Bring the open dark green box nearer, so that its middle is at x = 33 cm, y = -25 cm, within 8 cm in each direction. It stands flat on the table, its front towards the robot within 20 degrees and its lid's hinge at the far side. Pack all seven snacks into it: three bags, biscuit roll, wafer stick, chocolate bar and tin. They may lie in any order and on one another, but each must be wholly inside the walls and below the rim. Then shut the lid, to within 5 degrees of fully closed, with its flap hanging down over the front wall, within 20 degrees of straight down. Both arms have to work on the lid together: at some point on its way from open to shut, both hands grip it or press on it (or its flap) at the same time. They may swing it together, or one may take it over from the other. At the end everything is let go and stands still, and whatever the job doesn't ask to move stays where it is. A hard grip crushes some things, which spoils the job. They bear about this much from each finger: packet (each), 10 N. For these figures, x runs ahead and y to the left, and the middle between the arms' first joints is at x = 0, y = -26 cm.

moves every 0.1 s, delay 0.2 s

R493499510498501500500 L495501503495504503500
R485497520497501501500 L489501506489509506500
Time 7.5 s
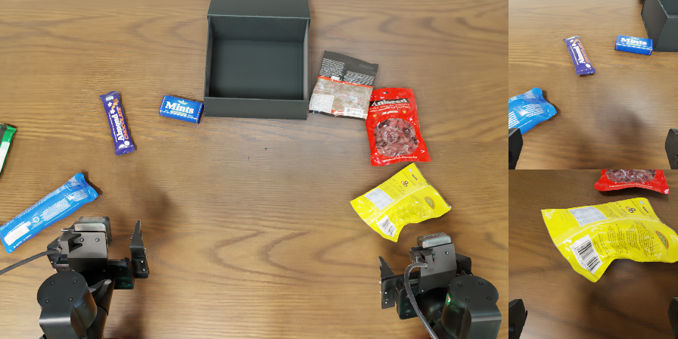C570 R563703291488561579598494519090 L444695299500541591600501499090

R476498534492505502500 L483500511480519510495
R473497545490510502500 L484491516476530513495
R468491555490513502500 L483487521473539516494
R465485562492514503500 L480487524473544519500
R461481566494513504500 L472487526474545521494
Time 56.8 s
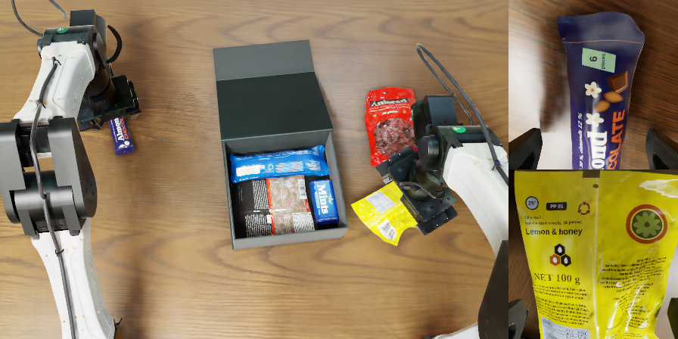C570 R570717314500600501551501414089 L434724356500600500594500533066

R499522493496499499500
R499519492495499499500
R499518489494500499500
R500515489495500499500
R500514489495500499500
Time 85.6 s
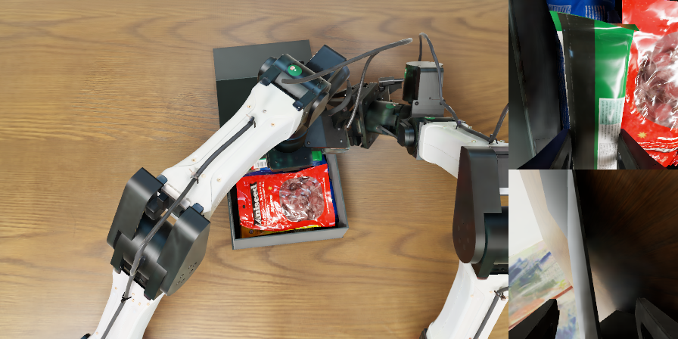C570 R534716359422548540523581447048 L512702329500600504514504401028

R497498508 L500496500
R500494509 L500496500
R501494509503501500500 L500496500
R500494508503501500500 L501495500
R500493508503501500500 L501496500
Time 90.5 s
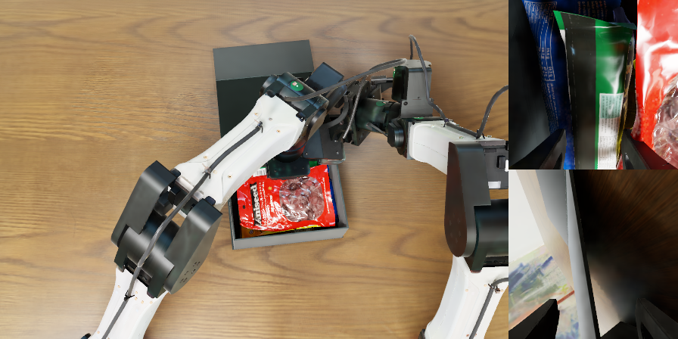C570 R531717362423548541522581446048 L512711329498600504512505401035

L501460508502499496500
L496475507499491492500
L493485507497484488500
L483490509493472481500
L477489509490463475500
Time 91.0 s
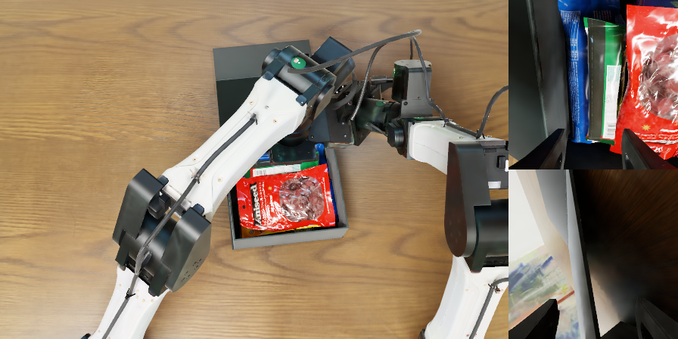C570 R531717362423548541522581446048 L513698331500600505514505401035

L475482507488457470500
L477476506488454467500
L480475504487454466506
L481476503486454465506
L481477503485454465505
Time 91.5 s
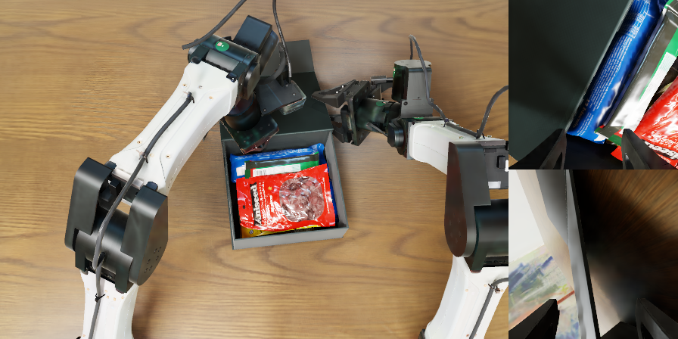C570 R531717362423548541522581446048 L500701337526597500557485419037

L480477503485454465500
L480476504485454465500
L479475504484454464500
L480476503483455464500
L479478503482455463500
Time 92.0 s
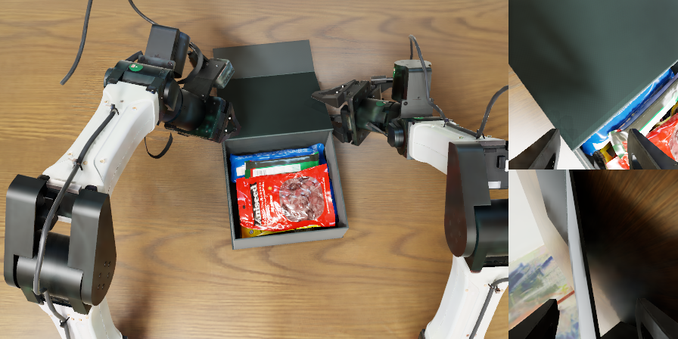C570 R531717362423548541522581446048 L488701343557581516580450466043

L484483501481458465505
L488487499480461467505
L494498500477464468500
L496508502475466468500
L500516501474468469500
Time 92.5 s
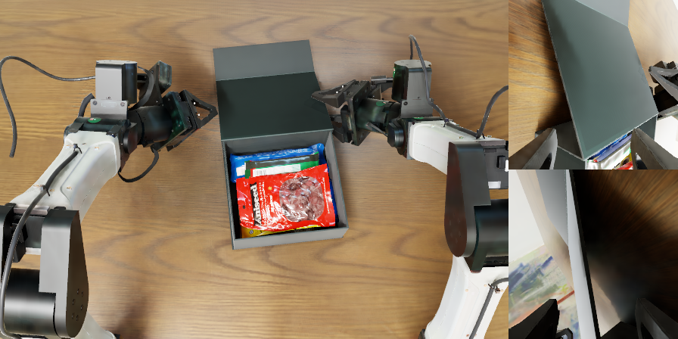C570 R531717362423548541522581446048 L481700347568559543560421514047

L503524501474471471500
L505528500475477477500
L506526501478481482500
L511517505486488489500
L513513508491493493500
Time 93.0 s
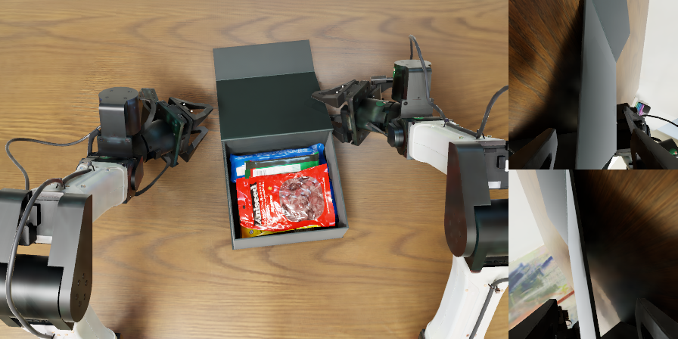C570 R531717362423548541522581446048 L481707350568547556521414547047

L514511511495496496500
L515506515498497498500
L515500518
L514498519502498498500
L509495514502498498500
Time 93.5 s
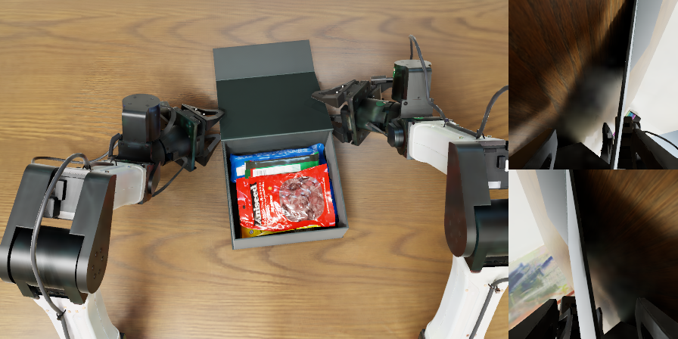C570 R531717362423548541522581446048 L486716352567549555512419557047

L504494510
L502491508
L503490508
L503490507
L503490507
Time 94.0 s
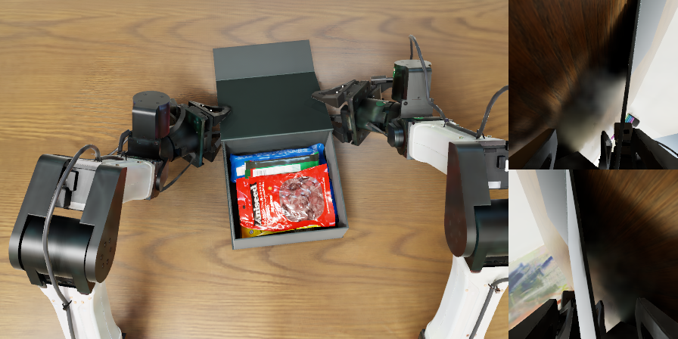C570 R531717362423548541522581446048 L488717354566549556511419558047

L502492505
L502494503
L501496502
L501497501
L500498501
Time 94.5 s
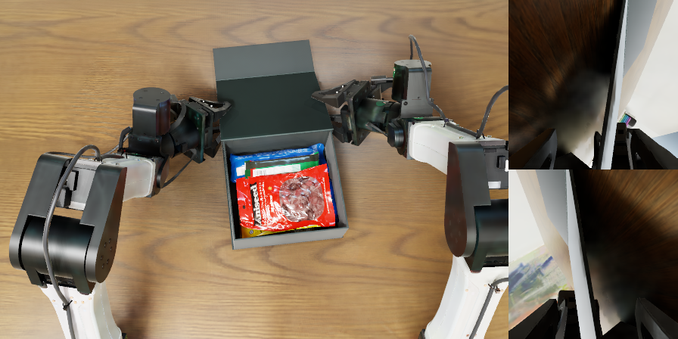C570 R531717362423548541522581446048 L489716356567548557510418557047

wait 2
R500498501503497500476 L500497501503503500477
R500497503505495501477 L499496502505505500477
R499494505509491502489 L499494504509509500489
R500494506511488502500 L499494504512512501500
R499493507516484504500 L498494504516517501500
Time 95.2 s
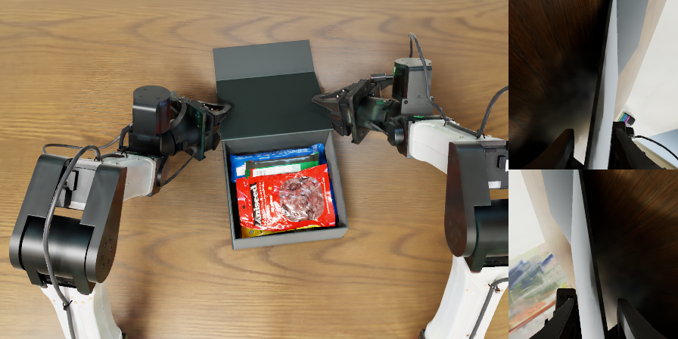C570 R531716363422547541523583449025 L490714357568546558511416553025

R499489509521481505500 L496491506520519501500
R501482510528477507500 L496484507528524501500
R502478510534474508500 L497479506533527501500
R503471507542472509500 L499473501541530502500
R503467502547470511500 L499469497546531502500
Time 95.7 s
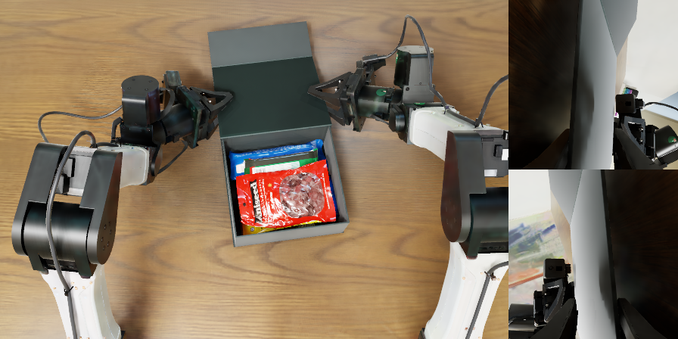C570 R528711367412534532527593474025 L490709361578532553519406528025

R504462494552473503500 L500465489548528511500
R504460488557478495500 L500465482548522520500
R505456481567481490500 L500459473555519527500
R505448477576482487500 L500442472568519529500
R506441470583480486500 L501441465575521531500
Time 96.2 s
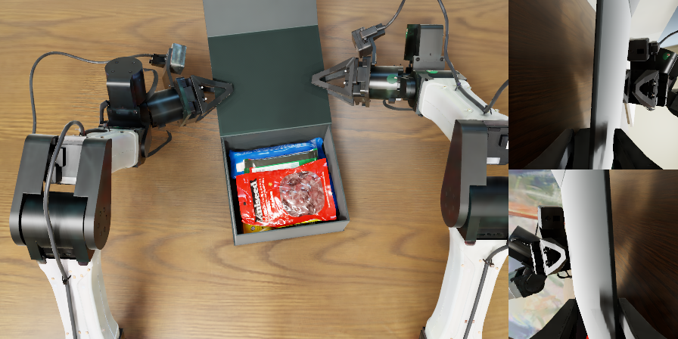C570 R527700367404521515525593528025 L490700360590520538531408475025

R506444464585479485500 L502452457575522533500
R508459456582478484500 L504470448572522533500
R510476449579478483500 L506482445570522533500
R511493447573481483500 L506495445565519531500
R511503447569484484500 L505502446562516530500
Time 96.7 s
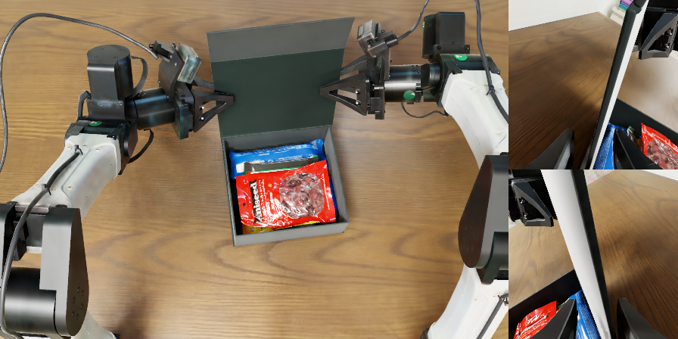C570 R527678352404526512520531593025 L491680346590526534541472413025

R510512451560487485500 L504513450554513528500
R507517455552488485500 L505518455549512526500
R501521460544488490500 L507520461544511521500
R496522463540488493500 L510522465541511516500
R492522467533489498500 L511523469535510511500
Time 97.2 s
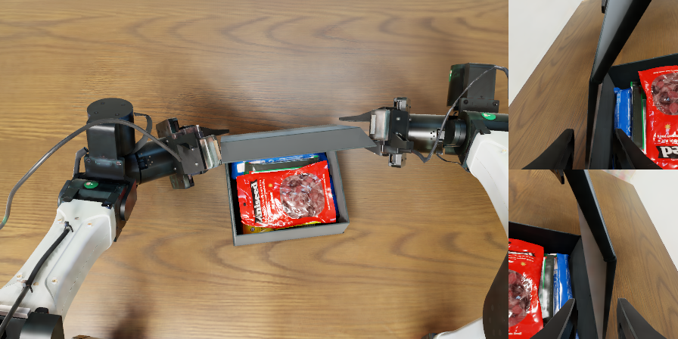C570 R533679331408532522504452588025 L491682327586532540523546414025

R491523469527490501500 L511524472528508507500
R490520474519492502491 L510522475520507505491
R491519476513494502491 L509522478514506504491
R492516480508496502500 L508520483509505503500
R492515482505496501500 L507518485506504503500
